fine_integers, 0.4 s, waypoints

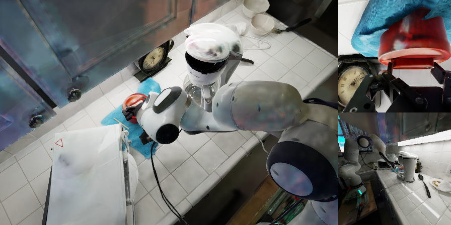R 723 23 84, 76 -17 -63, 21 98 0, 74. Camera 276 236 907, 34 -31 -89, -68 -73 -1
72251,2329,8427,2370,22379,-1163,7384

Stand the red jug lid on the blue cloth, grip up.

72770,2850,7997,2335,22267,-1170,3356
